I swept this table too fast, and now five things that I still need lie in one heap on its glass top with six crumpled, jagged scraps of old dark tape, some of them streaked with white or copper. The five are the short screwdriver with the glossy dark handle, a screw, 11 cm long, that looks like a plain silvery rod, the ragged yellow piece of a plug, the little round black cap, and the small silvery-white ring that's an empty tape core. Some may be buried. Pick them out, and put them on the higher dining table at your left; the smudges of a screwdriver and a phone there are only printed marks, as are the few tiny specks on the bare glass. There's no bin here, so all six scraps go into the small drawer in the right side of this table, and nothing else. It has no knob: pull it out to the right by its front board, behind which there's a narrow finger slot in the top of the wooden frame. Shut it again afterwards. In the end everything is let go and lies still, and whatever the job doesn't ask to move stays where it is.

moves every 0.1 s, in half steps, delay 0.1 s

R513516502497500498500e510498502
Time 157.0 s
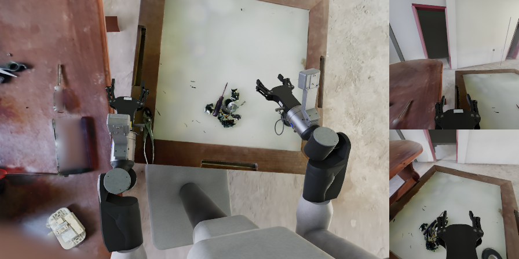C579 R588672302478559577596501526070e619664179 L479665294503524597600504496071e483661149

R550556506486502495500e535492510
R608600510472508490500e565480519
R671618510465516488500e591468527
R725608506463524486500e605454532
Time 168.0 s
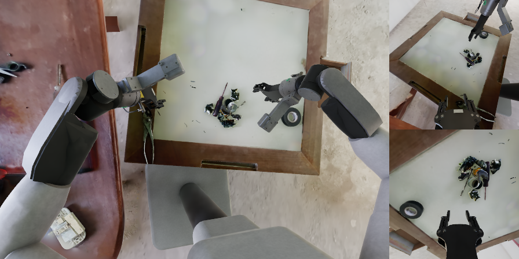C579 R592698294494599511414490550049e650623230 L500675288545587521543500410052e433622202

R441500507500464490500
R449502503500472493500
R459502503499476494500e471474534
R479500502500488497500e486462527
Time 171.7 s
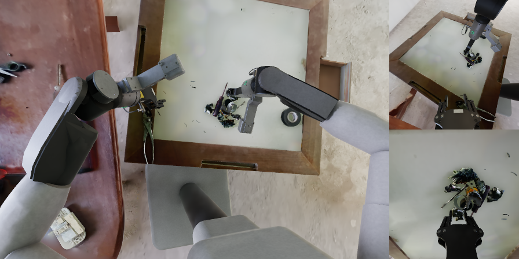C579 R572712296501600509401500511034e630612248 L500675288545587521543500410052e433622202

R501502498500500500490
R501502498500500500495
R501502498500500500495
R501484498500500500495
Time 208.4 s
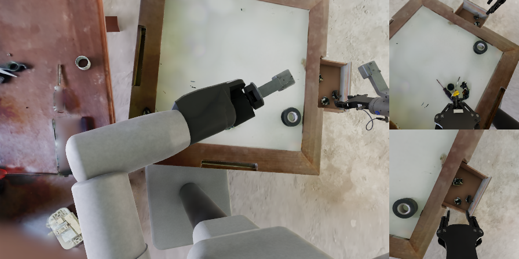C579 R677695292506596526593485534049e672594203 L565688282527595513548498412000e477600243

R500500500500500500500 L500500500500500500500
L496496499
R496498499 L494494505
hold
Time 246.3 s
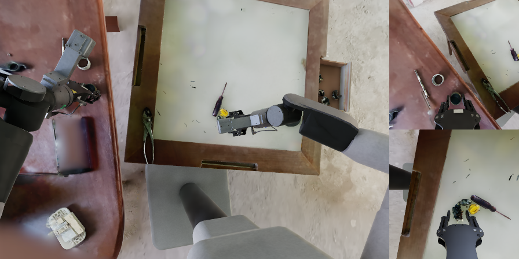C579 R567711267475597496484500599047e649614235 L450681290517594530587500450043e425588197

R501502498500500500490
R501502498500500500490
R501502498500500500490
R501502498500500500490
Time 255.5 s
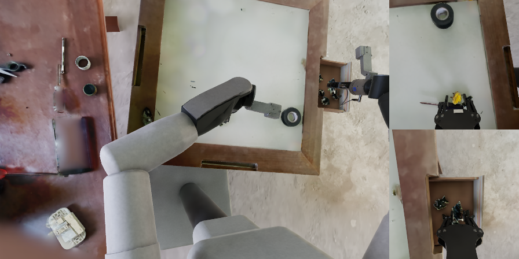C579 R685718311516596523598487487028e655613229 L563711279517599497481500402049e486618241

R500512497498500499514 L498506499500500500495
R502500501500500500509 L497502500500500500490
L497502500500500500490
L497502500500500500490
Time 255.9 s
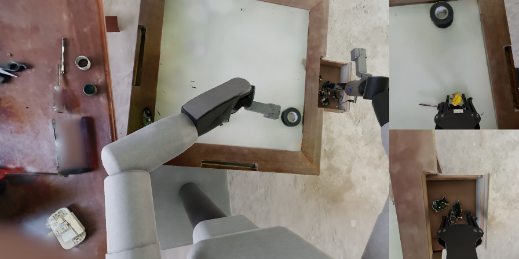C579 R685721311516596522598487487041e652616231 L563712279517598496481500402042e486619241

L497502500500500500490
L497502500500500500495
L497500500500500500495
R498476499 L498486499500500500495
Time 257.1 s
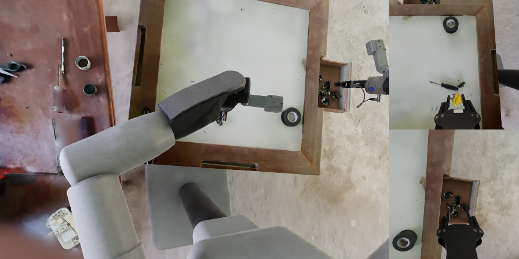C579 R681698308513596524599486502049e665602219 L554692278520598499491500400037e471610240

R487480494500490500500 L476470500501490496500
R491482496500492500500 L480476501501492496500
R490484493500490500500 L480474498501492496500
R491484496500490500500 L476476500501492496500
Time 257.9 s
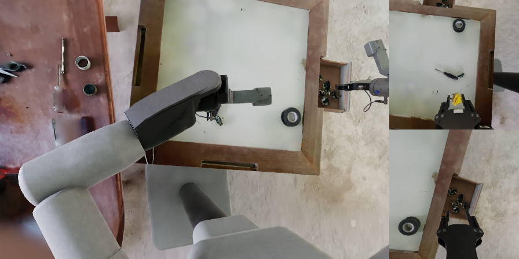C579 R675691305510596525597485518050e668598214 L542682278524597503506501400037e457608234

R497488500501494498500 L490486500e488482496
R496490499 L493486500501496498500e488480496
R496492499502496501500 L490488503
R498494499 L496494499
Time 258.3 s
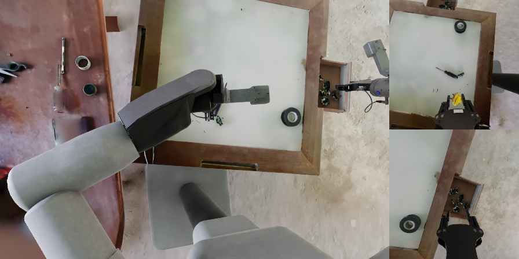C579 R674690305510596525596485522050e668596213 L540680278526597503509501400037e455606233

hold
hold
hold
L479498512500494500500e490498493
L417496545498476503500e466492479
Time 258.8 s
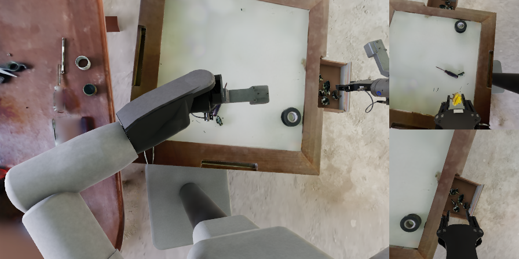C579 R674689305509596526596485522050e668596213 L539679278525597504509501400037e453605232

L333490581497456508500e439484458
L257478599499438509500e420478437
L205468583499426509500e412474416
L177460550497420508500e414472403
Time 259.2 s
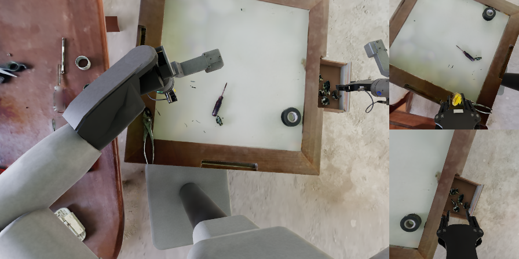C579 R674689305509596526596485522050e668596213 L501677293518598508542500409037e442603223

L184452508498422503500e426474399
L220452475499430502500e441478403
L282460459500444500500e459484420
L369474467501466498500e477490450
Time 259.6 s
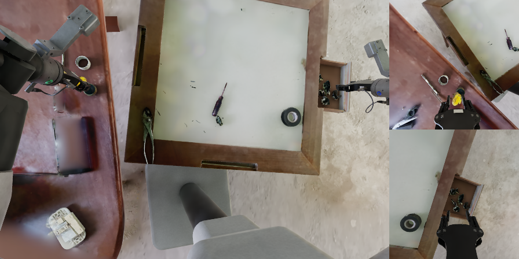C579 R674689305509596526596485522050e668596213 L447670294510599513578500438037e428598205

L449486486502486501500e491496479
L493494500
L502496504
hold
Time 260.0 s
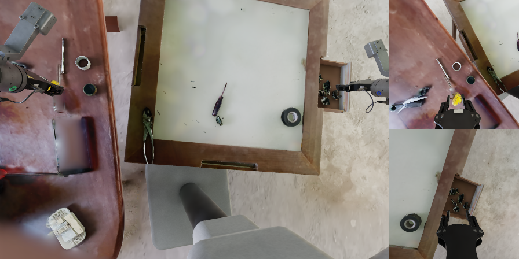C579 R674689305509596526596485522050e668596213 L430667289508599515587500451037e425597199

hold
R495500504500498500500e499500502
R477500518503490500500e496502509
R449500538507478497500e492502519
R418502550510466497500e486502527
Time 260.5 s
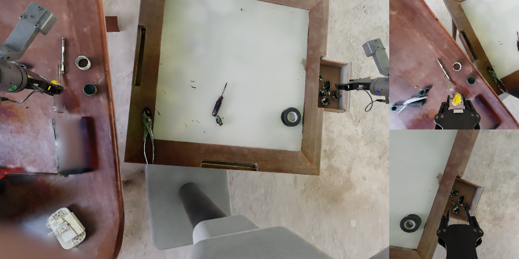C579 R672689307509596528595484527050e668596214 L430666290508599515587500451037e425597199

R389502557511454498500e483502535
R363502560513444499500e478504541
R336502553513434499500e472506547
R311506536510424497500e467506550
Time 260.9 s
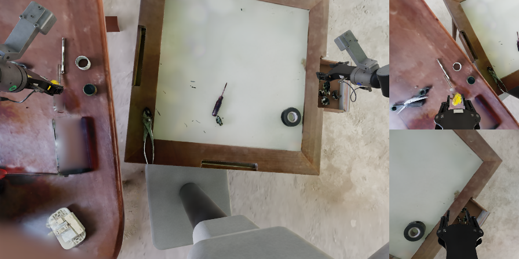C579 R653688318500593537583479552050e665597219 L430666290508599515587500451037e425597199

R293510513507416497500e462508554
R281512488504410498500e457508555
R283518458503406495500e453508553
R291522429501400491500e450508553
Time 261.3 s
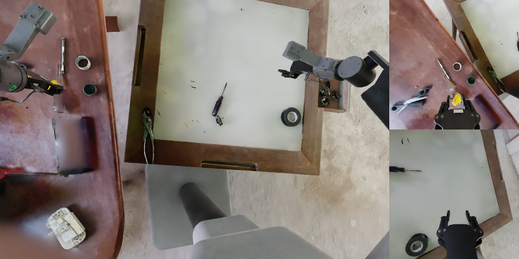C579 R607690321477590536530472591050e656598231 L430666290508599515587500451037e425597199

R309526400498398489500e447508551
R336528385498400486500e445508547
R369530377498400482500e443508543
R398530377499404477500e442510540
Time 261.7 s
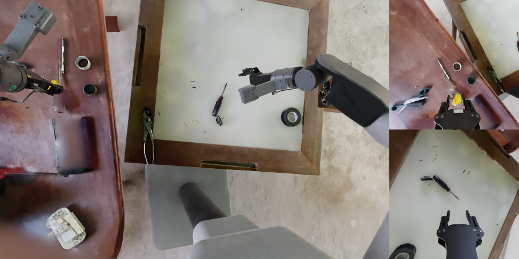C579 R571695301467594513456473586050e646599241 L430666290508599515587500451037e425597199

R427528388500410476500e443510536
R447524402502414477500e447508531
R466520420504422476500e450508526
R479516436506432477500e453506521
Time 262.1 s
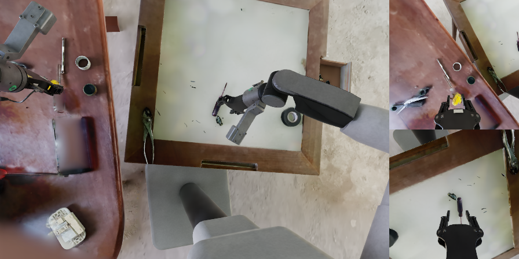C579 R559700280483598498409485539050e635601247 L430666290508599515587500451037e425597199

R486512454507442480500e459506517
R490508469507454483500e466506513
R491506479506468487500e474504509
R493504485502482494500e484502506
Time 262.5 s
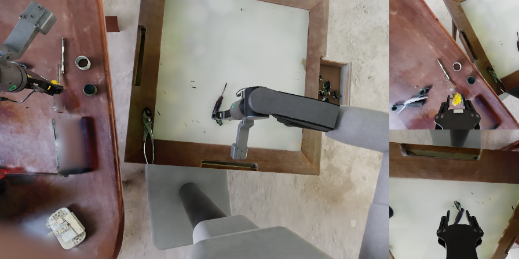C579 R557702272498600500400498501050e628602251 L430666290508599515587500451037e425597199

R497502490500492497500e493502503
hold
R495500497
R494500498
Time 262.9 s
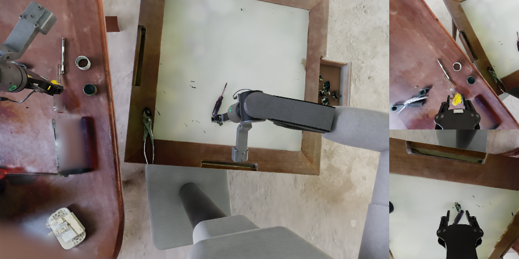C579 R557702271501600500400501496050e627602251 L430666290508599515587500451037e425597199

R494500498
hold
hold
hold
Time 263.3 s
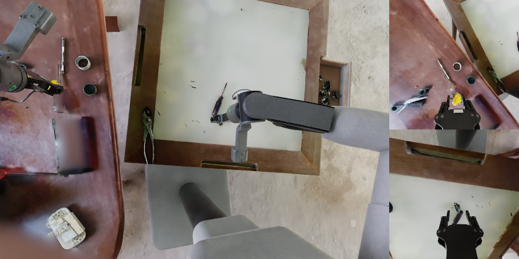C579 R557702270500600500400500495050e626602251 L430666290508599515587500451037e425597199

R500508500500492500495 L500518500
R500514500500484500495 L500536500
R501522498500482500490 L501550496
R503528500500482500490e485494507 L502550497
R503530500500490500493e484494506 L502548497
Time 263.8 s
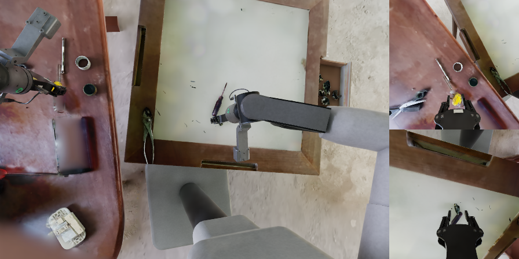C579 R556705270499600500401499484040e625603252 L430673290508598516587501450037e426599199

R504524505 L502544497
R502520504 L500534497e502500504
R503522500 L500524497e502496504
R501514498498500499495 L497510498500500500514
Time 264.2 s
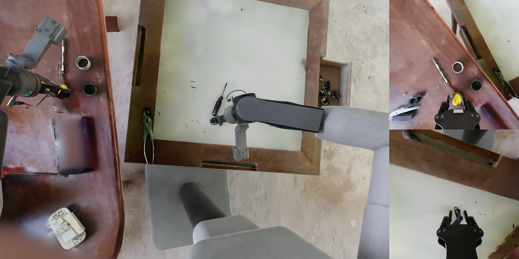C579 R557710271500600500402500481036e623603252 L431680290508598515587500450037e426601200

R501506498498500499495 L500504497498500499514
R500500500500500500490 L500504497498500499509
R502500501500500500490
R502500501500500500490
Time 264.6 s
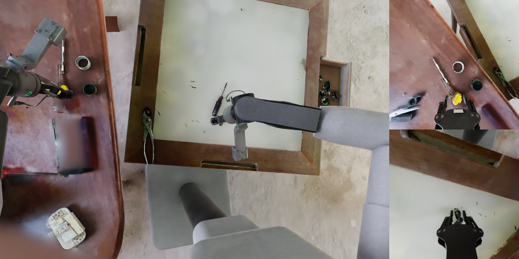C579 R557711270500600500402500481027e622604252 L430681290509598515587500450049e426601200

R502500501500500500490
R502500501500500500490
R502500501500500500491
R502500501500502500493
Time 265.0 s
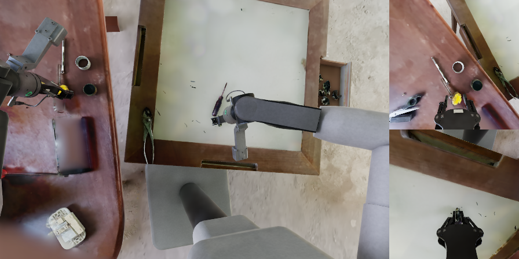C579 R557711270500600500402500481013e622604252 L430681290509598515587500450050e426601200

R502500501500502500494
R500500500500500500495
R500500500500500500495
R500500500500500500495
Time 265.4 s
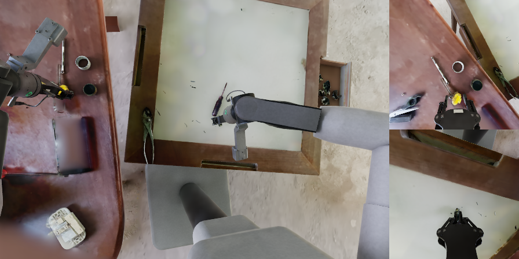C579 R557711270500600500402500482005e623603252 L430681290509598515587500450050e426601200

R500500500500500500495
R500500500500500500495
R500500500500500500495
R500484500500500500505 L498476499
R500466500 L498450499
R501436506502502501500 L510424502510500497500
R504416512502504501500 L526414501516500494500
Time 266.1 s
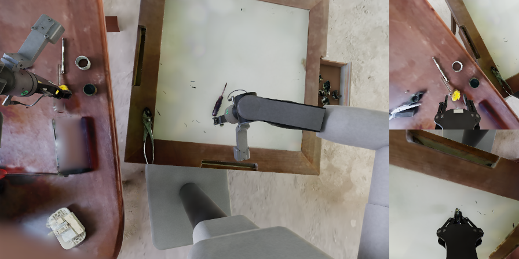C579 R557707270500600499402500482005e624601252 L431675289510598515587499450050e425599198

R521414539500518503500 L541420497522498489500
R538422564500532503500e530442489 L552430495528500485500
R551430577500538503500e528442488 L553438491528500485500
R553430581502538501500 L553440491529500486500
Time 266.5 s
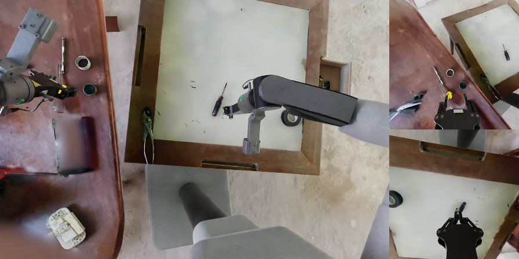C579 R561693276499600497400499495005e629593251 L439662289517594529587499451050e423597189

R535458551502522501500 L530464492517500493500
R508486520503506502500 L505490493
hold
hold
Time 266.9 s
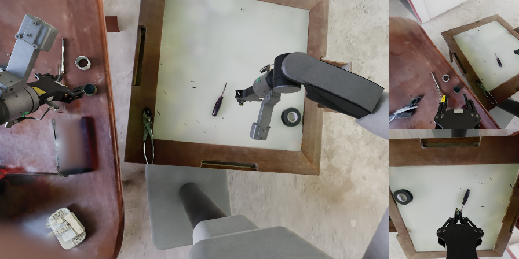C579 R568684286497600499401497512005e633587249 L446654288523588541587500451050e421597181

hold
hold
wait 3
R493500500499506504500e503504500
R474504506493522520500e512516496
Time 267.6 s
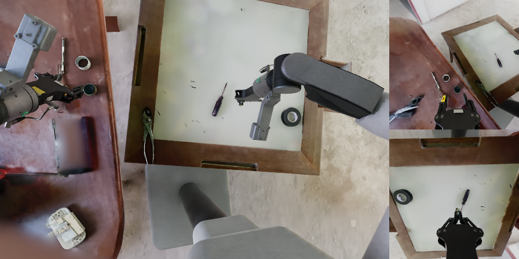C579 R568684286497600499401497513005e633588249 L446654288523588541587500451050e421597181

R451506517488546538500e524534490
R449502548486570551500e538550480
R464494582486590558500e550560471
R509492626486608561500e558566460
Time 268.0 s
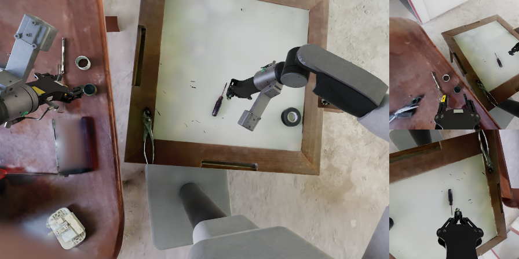C579 R558684290470595497413474542005e637593247 L446654288523588541587500451050e421597181

R577498659489622558500e561566448
R666516675489634546500e564560437
R751536661489638534500e561552430
R821556620489636522500e559540426
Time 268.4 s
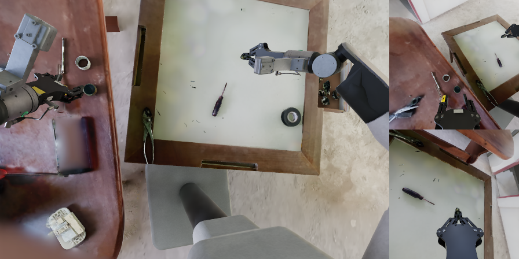C579 R577682327447575539506457590005e650606236 L446654288523588541587500451050e421597181

R709544551491578509500e534520455
R722548511489572502500e531514456
R787546491489598502500e536512445
R727540479492568494500e528506456
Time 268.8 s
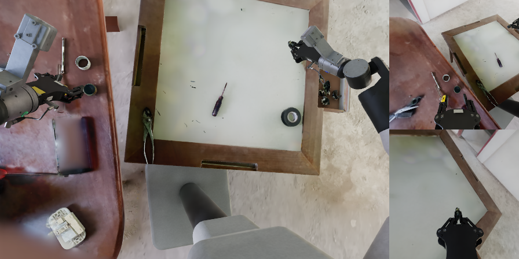C579 R629690340479575563568465565005e658612225 L446654288523588541587500451050e421597181

R687532453492554494500e522502462
R706526437489564495500e522500462
R717524420487562491500e522496462
R621512446493534495500e512498476
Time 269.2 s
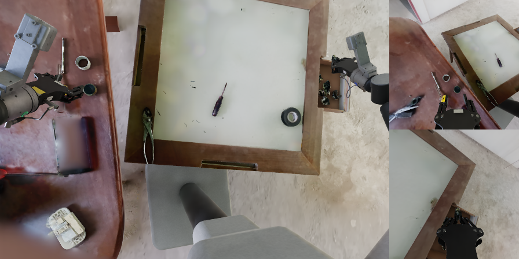C579 R675696330513580559589464529005e664612217 L446654288523588541587500451050e421597181

R540508477496512499500e504500491
R507504493
hold
R496502502
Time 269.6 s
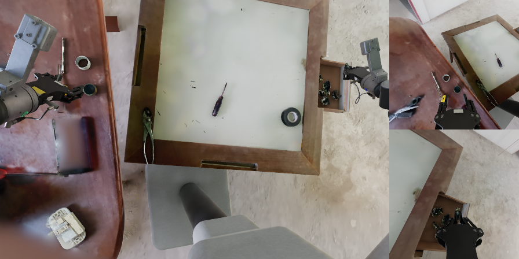C579 R685697325520581555591464521005e665612214 L446654288523588541587500451050e421597181

R496502502
hold
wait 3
L509504504501502498500e501502506
L539514518501506496500e502506521
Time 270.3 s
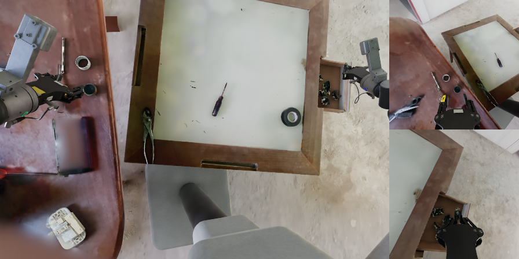C579 R685698325519581555591464521005e665612214 L446654288523588541587500451050e421597182

L580528536501512491500e507510546
L619540549502516487500e513516568
L649548553502516487500e522518584
L678556549500518486500e532518598
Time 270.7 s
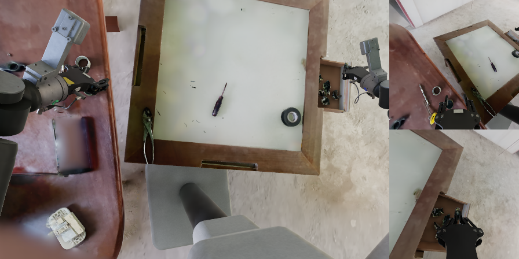C579 R685698325519581555591464521005e665612214 L460659295531586540584496445050e423599189

L701560541499518484500e546518608
L709566529496516488500e560516613
L710570511493512493500e573512615
L702574490491510499500e587506610
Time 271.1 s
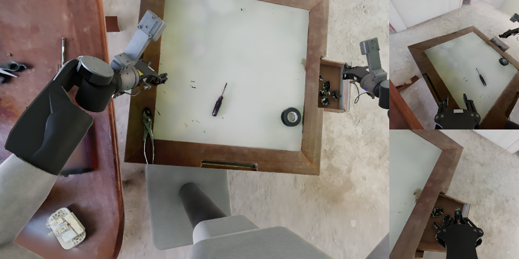C579 R685698325519581555591464521005e665612214 L505672304545582536576486437050e434602212

L685576473490508503500e595502601
L661578459490504510500e603498590
L632580451492500519500e609494579
L604574446492500521500e606492565
